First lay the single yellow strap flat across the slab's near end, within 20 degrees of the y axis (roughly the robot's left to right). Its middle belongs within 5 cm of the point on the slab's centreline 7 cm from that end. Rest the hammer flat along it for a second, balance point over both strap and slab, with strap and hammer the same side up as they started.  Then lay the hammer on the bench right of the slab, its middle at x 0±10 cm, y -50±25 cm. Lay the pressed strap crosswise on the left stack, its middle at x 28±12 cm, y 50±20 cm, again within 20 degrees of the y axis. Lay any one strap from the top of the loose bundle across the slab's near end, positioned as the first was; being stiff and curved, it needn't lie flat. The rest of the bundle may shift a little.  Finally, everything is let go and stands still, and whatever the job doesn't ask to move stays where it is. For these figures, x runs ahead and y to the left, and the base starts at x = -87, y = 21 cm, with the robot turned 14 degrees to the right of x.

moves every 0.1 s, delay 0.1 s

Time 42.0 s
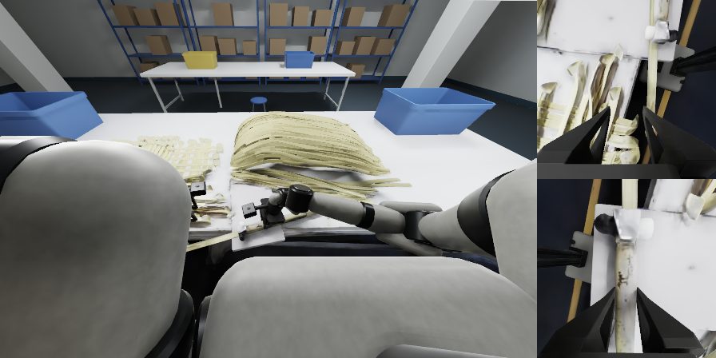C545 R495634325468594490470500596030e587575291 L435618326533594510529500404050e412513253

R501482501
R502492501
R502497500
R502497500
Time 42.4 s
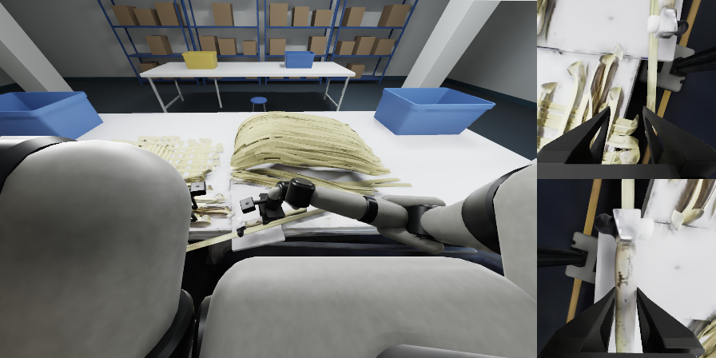C545 R495629326468594490470500595030e587573293 L435618326533594510529500404050e412513253

R501497500
R501497500
R501497500
R501497500
R500498500
hold
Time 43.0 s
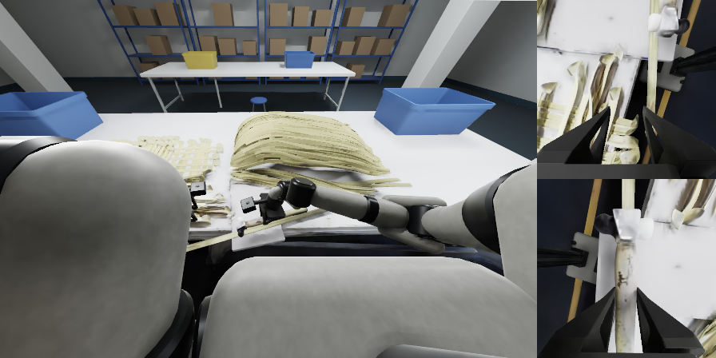C545 R495629326468594490471500596030e588572292 L435618326533594510529500404050e412513253

hold
R512499502
R524499504500502500490
R543502507500503500490
R554504505500504500490
R564506506500505499490 L511501501
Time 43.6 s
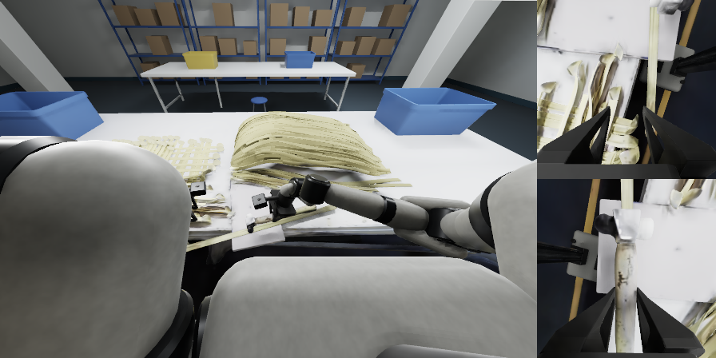C545 R507627328467594491474500597030e596569287 L435618326533594510529500404050e412513253

R565506507500505499490 L522502502500500501500
R565505506499504499490e535466473 L541504505500500502500
R565505506499504500490e530461476 L553505507501500502500
R566504508500505499490 L562505508501501502500
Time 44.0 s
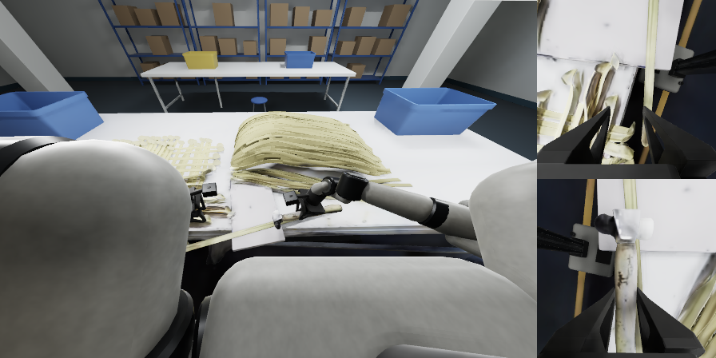C545 R532629331466594492480501598030e611559276 L445620326530595509530499404050e411517256

R570505511501506498490 L562505509501501502500
R567506507500506499490 L564505509501501502500
R567506506499506499490 L564505508500501502500
R568505507499505499490 L566505507500501501500
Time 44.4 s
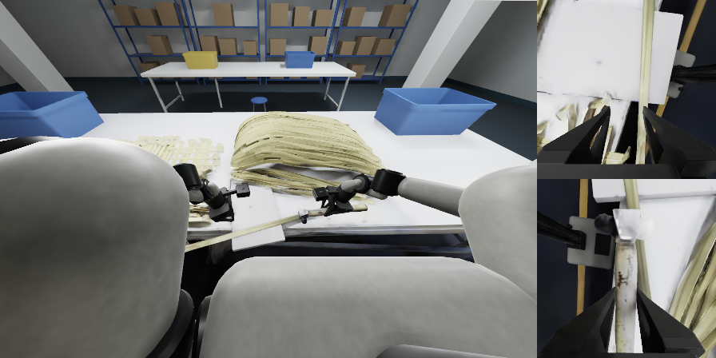C545 R561630335466594495488501599030e619545267 L471623329525597508530500404050e413532270

R568504509500505499490 L567505506500501501500
R567503509500506499490 L566506505
R566503508500506500490 L565508505500500501500e538542543
R566503508500506500490 L562507506500500502500e543538540
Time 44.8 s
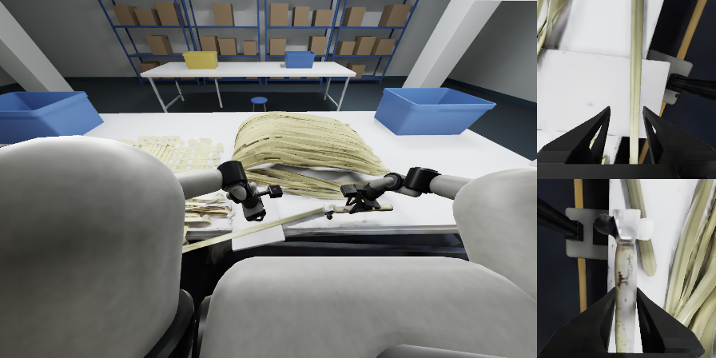C545 R584630339466594497494501600030e621538264 L494626331523597507529500404050e421548284

R566503507500506500490 L562504504499502502500
R555505505500505500490 L548501503
R545508504500504500490 L534501502
R526516502 L514501501
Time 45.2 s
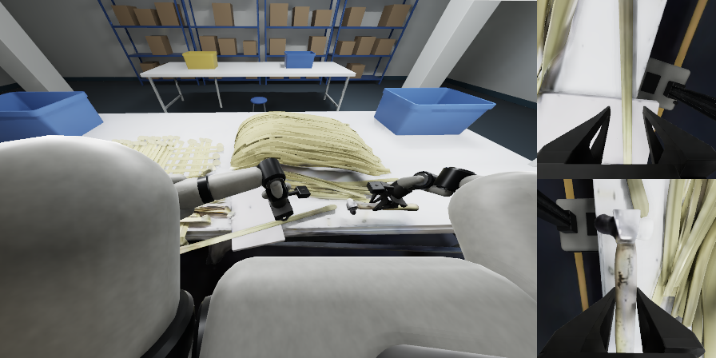C545 R610631343467594501503500600030e621539264 L515628332521597506528500404050e437560296

R513523500 L504500501
R502525499 Le502488506
R500523498 L498499501e501485506
R500515499 L499496505
